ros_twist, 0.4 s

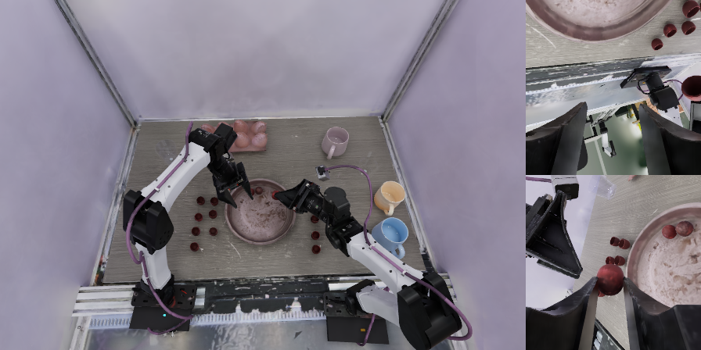R 289 -57 207, 66 72 -23, 29 -52 -80, 28. L 274 68 197, -16 -42 -89, 39 -86 34, 56. Camera -105 -13 1002, 50 2 -86, 5 -100 0

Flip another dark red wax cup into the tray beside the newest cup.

right_twist: {linear: {x: 0.068, y: 0.002, z: -0.054}, angular: {x: -0.51, y: -0.08, z: 0.47}}
right_gripper: {position: 0.023}
left_twist: {linear: {x: -0.012, y: 0.071, z: -0.042}, angular: {x: 0.06, y: -0.26, z: -0.59}}
left_gripper: {position: 0.055}
